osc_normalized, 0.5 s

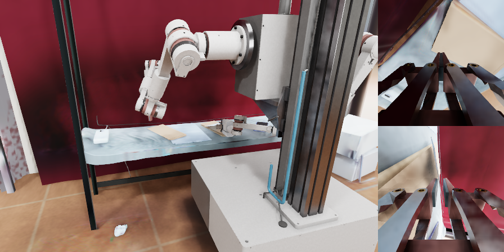R 468 20 50, 97 -14 -20, 20 -3 98, 11. L 581 434 87, 0 0 -100, -61 -80 0, 0. Camera -807 569 530, 91 -25 -34, -26 -97 0

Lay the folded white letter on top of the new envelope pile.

[-0.109, 0.013, -0.008, 0.026, 0.165, -0.001, 0.51, 0.000, 0.000, 0.000, 0.000, 0.000, 0.000, 1.00]
